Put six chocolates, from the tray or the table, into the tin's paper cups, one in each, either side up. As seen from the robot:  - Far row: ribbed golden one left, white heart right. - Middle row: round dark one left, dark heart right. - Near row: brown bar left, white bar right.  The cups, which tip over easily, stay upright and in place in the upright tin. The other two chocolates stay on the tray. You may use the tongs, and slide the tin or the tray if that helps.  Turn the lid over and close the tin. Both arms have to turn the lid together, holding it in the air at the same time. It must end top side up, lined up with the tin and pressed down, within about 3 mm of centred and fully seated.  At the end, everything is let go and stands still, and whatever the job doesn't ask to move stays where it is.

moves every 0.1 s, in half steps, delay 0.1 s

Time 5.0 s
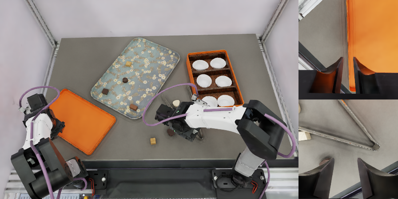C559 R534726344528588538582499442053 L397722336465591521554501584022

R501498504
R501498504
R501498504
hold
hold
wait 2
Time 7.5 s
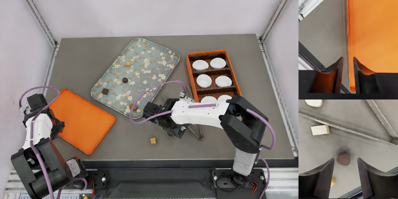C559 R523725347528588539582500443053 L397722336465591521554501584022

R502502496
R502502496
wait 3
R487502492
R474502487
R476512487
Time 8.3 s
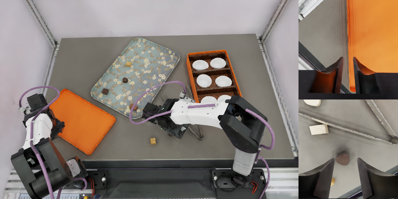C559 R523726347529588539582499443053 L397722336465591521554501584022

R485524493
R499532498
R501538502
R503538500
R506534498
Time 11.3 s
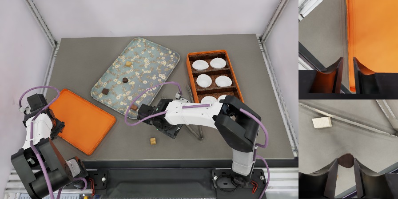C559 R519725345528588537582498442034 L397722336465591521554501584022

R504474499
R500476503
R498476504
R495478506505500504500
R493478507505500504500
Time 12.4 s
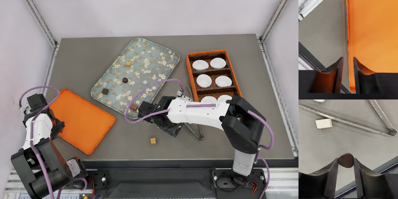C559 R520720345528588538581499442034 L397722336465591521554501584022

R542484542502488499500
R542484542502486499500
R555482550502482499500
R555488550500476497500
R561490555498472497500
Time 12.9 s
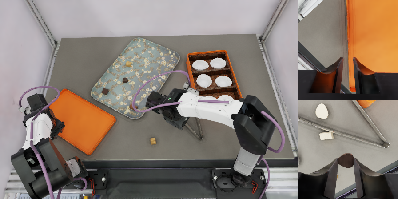C559 R527716352526588540583500444034 L397722336465591521554501584022

R546494544498478497500
R541492544498474497500
R541496544496472498500
R552496554496470498500
R542498542496476501500
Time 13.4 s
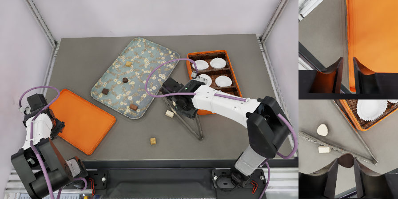C559 R537712362525587542588499452034 L397722336465591521554501584022

R536500543497472502500
R532502546495468503500
R545504556495468503500
R534504545496474505500
R528506546497472507500
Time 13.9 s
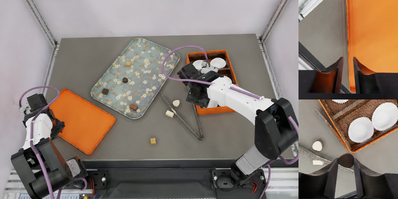C559 R549709372523587543591496459034 L397722336465591521554501584022

R526506550497468507500
R539506563500466507500
R531506554500472507500
R524506559502470506500
R522506565503468508500
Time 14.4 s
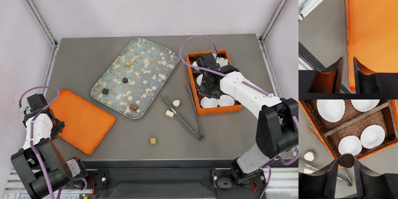C559 R560709379519588543594495467034 L397722336465591521554501584022

R534504579503466508500
R525504570503474508500
R522504573505470507500
R521504575506468508500
R534504586504466509500
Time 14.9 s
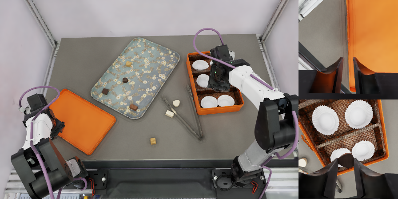C559 R569709387515589543597495477034 L397722336465591521554501584022

R528504574506472508500
R528508574506470508500
R526514572506468508500
R530516581506468508500
R529516572507474507500
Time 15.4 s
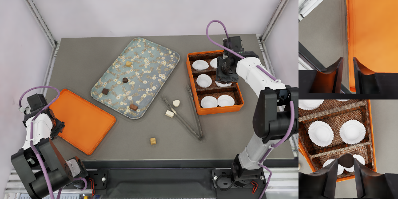C559 R578709397509590543599496487034 L397722336465591521554501584022

R513528557507478507500
R498536546509480506500
R491540543510482507500
R493544539509486509500
R494544533507488507500
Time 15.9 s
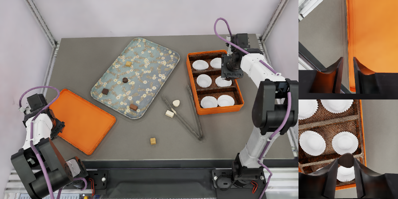C559 R583712403507590544600496493034 L397722336465591521554501584022

R495544528506490508500
R495544523505490507500
R493544522505490507500
R494544519505492507500
R494542519505492507500
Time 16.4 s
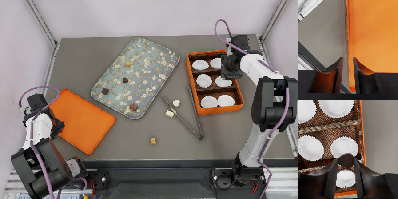C559 R584716405506589545600496494034 L397722336465591521554501584022

R493536517503492508500
R493532517503492508500
R490528514503492508500
R490524514505492507500
R489524515505490507500
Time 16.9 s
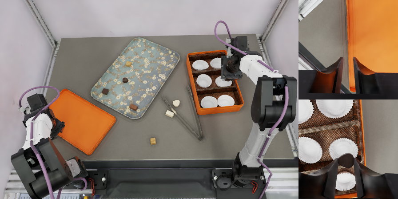C559 R584718406506589544600496494034 L397722336465591521554501584022

R490524514505490507500
R491522511505492507500
R494516509503494505500
R496504508
R499496508
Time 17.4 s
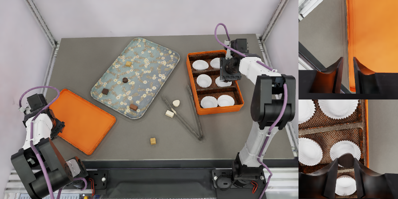C559 R583721407502589546600499497034 L397722336465591521554501584022

R501496504
hold
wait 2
R502510499
R500522500
R500532500
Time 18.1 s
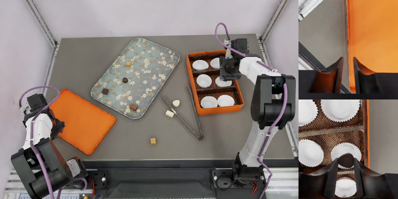C559 R583721408501588547600500499034 L397722336465591521554501584022

R500540497
R500536497
R500526500
R501514502
R501508502
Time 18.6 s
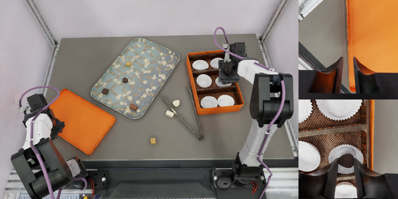C559 R583727408501589546600500499034 L397722336465591521554501584022

R500506500
R500506497
R500506497497502500514
R499506496497502500507
R500506497497502500505
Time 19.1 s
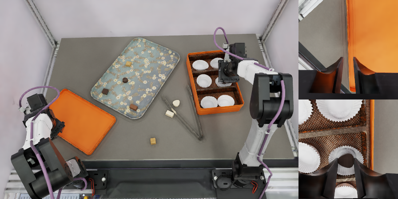C559 R583727408501588547600500499040 L397722336465591521554501584022

hold
hold
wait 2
R500480497
R500462497
R502426499
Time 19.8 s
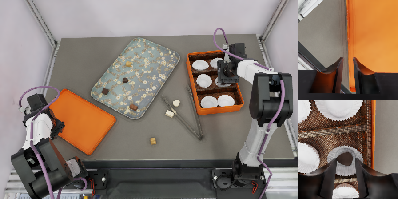C559 R583728407501589546600500499041 L397722336465591521554501584022

R502388506
R481378494507502500500
R460386472509500499500
R449408453507500500500
R434440441
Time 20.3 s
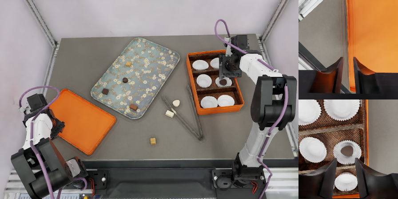C559 R581715407501589546600500498041 L397722336465591521554501584022

R433470432
R431490426
R450488447
R449480453507506500500
R450476454509506499500
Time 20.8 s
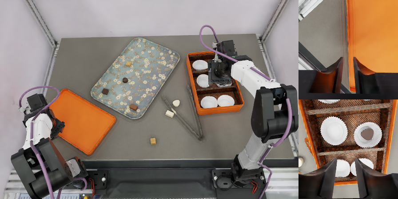C559 R567713395500590544600500501041 L397722336465591521554501584022

R438478443509506499500
R448474461510504500500
R449476463511506502500
R451480459510508500500
R440482447510506500500
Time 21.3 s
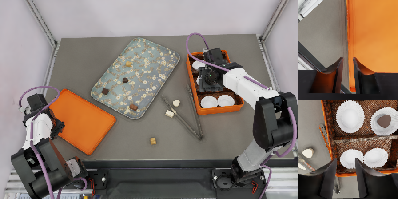C559 R557712386500589545600499501041 L397722336465591521554501584022

R448480461510504500500
R452480460510506500500
R456484458510508500500
R445488446507508500500
R453486455507506500500
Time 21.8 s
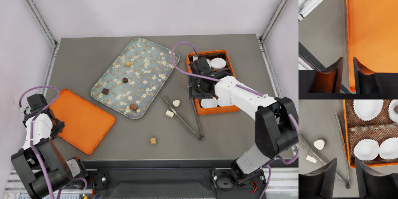C559 R545713377500588547600499502041 L397722336465591521554501584022

R457488457508508501500
R460494454507510500500
R448498444507508500500
R456494455507506500500
R460500457507508500500
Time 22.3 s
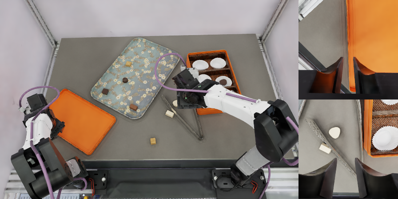C559 R532713368498588548600500504041 L397722336465591521554501584022

R464508457506510498500
R452516446505508497500
R463514455504506495500
R466520455504508495500
R466520458504510495500
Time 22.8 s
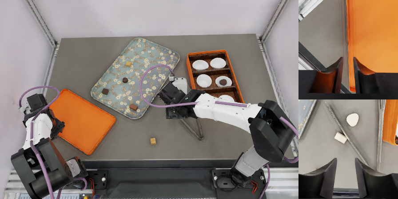C559 R522715359497587550600501504041 L397722336465591521554501584022

R451522449507508495500
R461516459504506495500
R459512466506508498500
R454504469509510499500
R441504466510508500500
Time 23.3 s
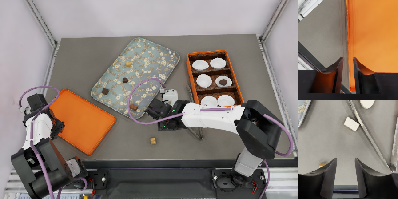C559 R514721350499587549600499504041 L397722336465591521554501584022

R450502467509504499500
R462502473507506500500
R471496484509508499500
R470496485510508500500
R472496485509504499500
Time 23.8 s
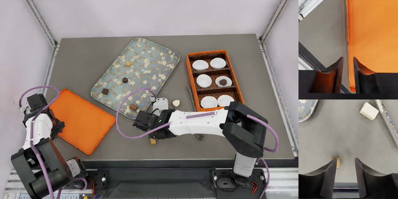C559 R504725342499587550600499503041 L397722336465591521554501584022

R479496488509504499500
R485492493508504497500
R485490496509504499500
R487490495506504498500
R488492494506502498500
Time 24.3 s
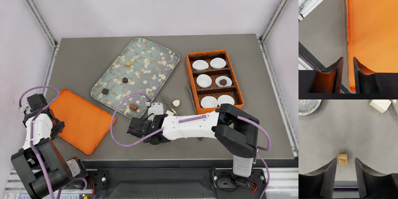C559 R500727339499586551600500502041 L397722336465591521554501584022

R488492494508502497500
R490490497508502497500
R496488501508502497500
R499486506508502497500
R502486506508502497500
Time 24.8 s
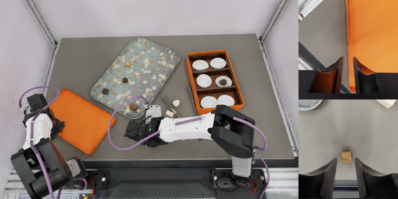C559 R498727337499586551600500502041 L397722336465591521554501584022

R502486506508502497500
R502486506508502497500
R501488504506500498500
R501490504
R501496502
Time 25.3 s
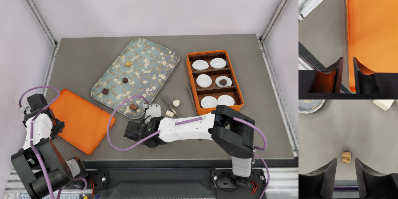C559 R498726338500585553600499501041 L397722336465591521554501584022

R501496502
hold
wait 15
R497510495
R497522492
R499534491
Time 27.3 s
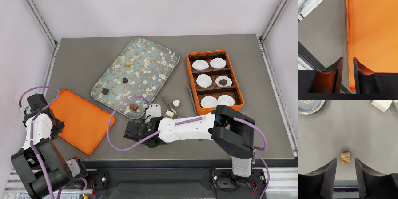C559 R498726338500584554600499501041 L397722336465591521554501584022

R503544490
R509550489
R512550489497500492500
R513548491497500492500
R515548490496502491500
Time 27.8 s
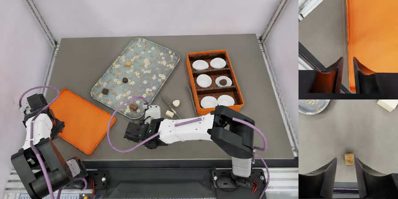C559 R496727338497584555600503502041 L397722336465591521554501584022

R517544490497502490500
R517542490497502490500
R517538490496502491500
R517536490496502491500
R519536492496502491500
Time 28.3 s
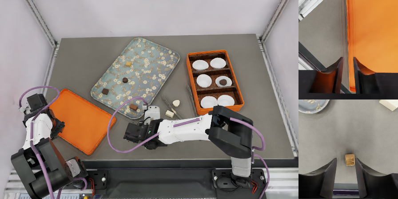C559 R496729338497584555600502502041 L397722336465591521554501584022

R517534490496502491500
R514524492498500494494
R505508497499500498494
R502502499500500500488
R506502498499500498488
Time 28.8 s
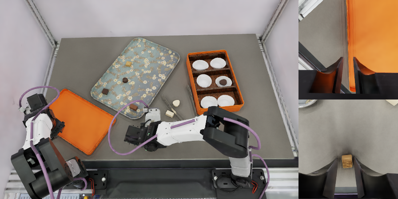C559 R497733337500584554600499501035 L397722336465591521554501584022

R506502498499500498488
R506502498499500498488
R506502498499500498488
R505502497499500498488
R505502497499500498488
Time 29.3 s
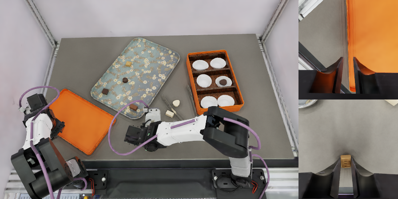C559 R497733337500584554600499501022 L397722336465591521554501584022

R505502497499500498494
R505502497499500498494
R505480497499500498494
R505458497499500498504
R503428498
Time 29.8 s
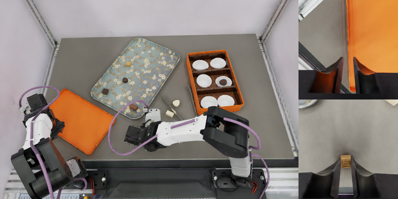C559 R498733337500584554600499501022 L397722336465591521554501584022

R499398498
R483402504500500507500
R477418506504500512500
R485448503501500509500
R490468503502500506500
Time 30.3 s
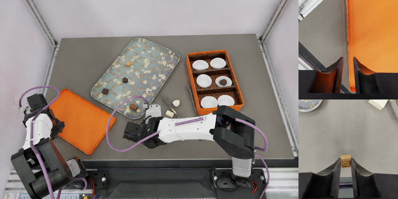C559 R500724337503585553600495501022 L397722336465591521554501584022

R485468503503500508500
R481468504503500510500
R479468505503500510500
R480472507503500510500
R488482504502500506500
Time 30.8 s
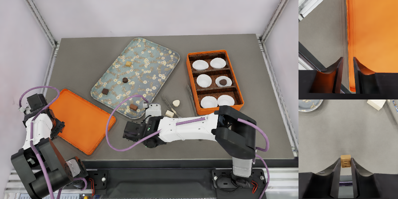C559 R499722337503585553600496501022 L397722336465591521554501584022

R497494502
hold
R502504499
R500504500
R500504500
R500504500
R500504500
R500504500
R500504500
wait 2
R500504500
R500504500
hold
R500504500
R502504499
R517500525
R533496550500498500500
R535496553
R547490567500496500500
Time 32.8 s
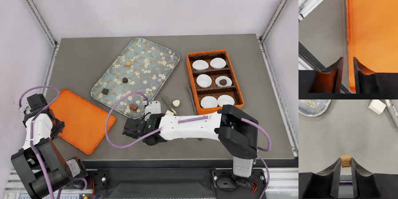C559 R499720340502585553600498501022 L397722336465591521554501584022

R546480568502492503500
R548476574501490504500
R537478559502490506500
R538480561502490503500
R539484563502488503500
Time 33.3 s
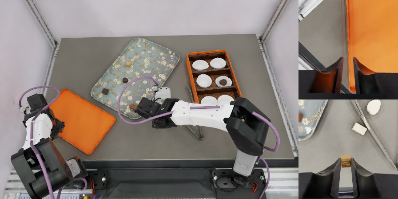C559 R508718353503585553600497500022 L397722336465591521554501584022

R547484570502488503500
R540484560502490503500
R538480561503490505500
R535480561503488505500
R541478572502488506500
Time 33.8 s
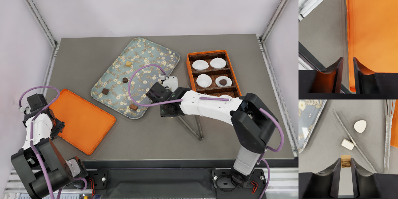C559 R516718364502586552600496503022 L397722336465591521554501584022

R537478562505490507500
R533472565505490507500
R527468569506488508500
R532464583507488510500
R526466575509490509500
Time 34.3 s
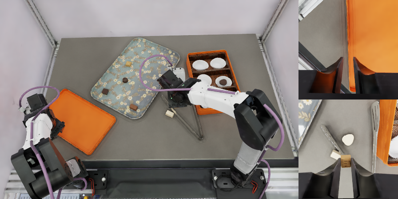C559 R525717375501587549600495505022 L397722336465591521554501584022

R526472575507490507500
R526480572506488505500
R532482583506488505500
R530486570506490505500
R532484573505490504500
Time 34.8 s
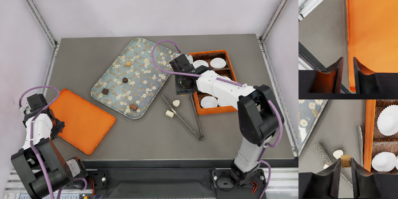C559 R533713388499586550600497506022 L397722336465591521554501584022

R529482575505488504500
R532480587506488505500
R531486569505490504500
R538488564502490503500
R535486566502488503500
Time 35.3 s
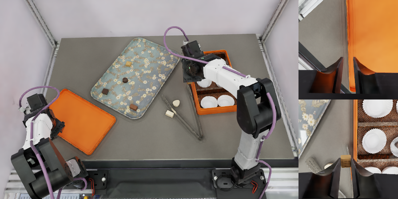C559 R540711401498586551600498508022 L397722336465591521554501584022

R538482578502488503500
R535486563504490502500
R541490562503490500500
R538490561501488502500
R541488576501488502500
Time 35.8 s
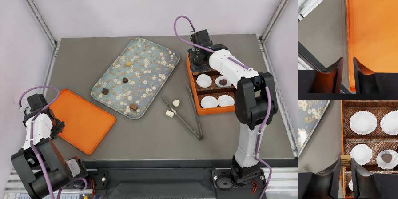C559 R547709413496586552599499510022 L397722336465591521554501584022

R534490562501490502500
R542500559501492502500
R539510558501490502500
R537512569501490502500
R529512558501490502500
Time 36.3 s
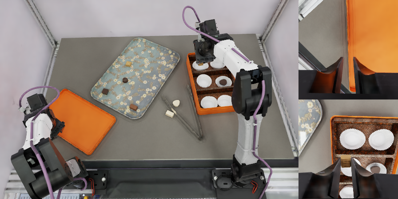C559 R554709425495586552599499512022 L397722336465591521554501584022

R522524538501492502500
R511530519501492502500
R503532515502494503500
R500536517505494504500
R501536519505496504500
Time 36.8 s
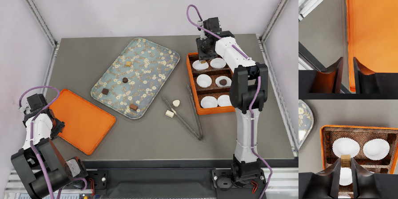C559 R558714431494586550599498514022 L397722336465591521554501584022

R503534518505496504500
R501530519505496504500
R502526516507496503500
R502526516507496503500
R503528515505496504500
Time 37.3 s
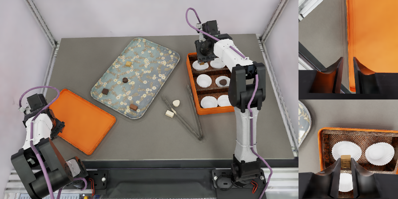C559 R557719432494586550599499514022 L397722336465591521554501584022

R505522514505496504500
R504518512504496502500
R504512509504496502500
R504508509504496502500
R505506511504498502500
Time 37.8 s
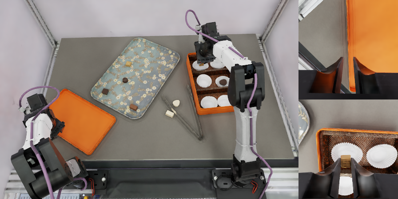C559 R557721433494586550599499515022 L397722336465591521554501584022

R504506509505498504500
R503506508
R503506505
R503500505
R501496504
R498496501
